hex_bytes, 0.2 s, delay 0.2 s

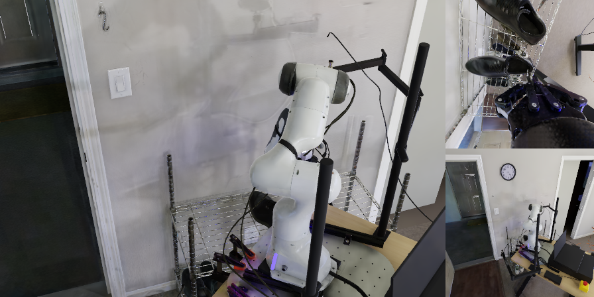R 266 1516 1657, 6 99 -12, 53 -13 -84, 6. Camera 1397, 0 61 79, 100 0 0

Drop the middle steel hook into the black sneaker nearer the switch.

80180180A800800800FF0
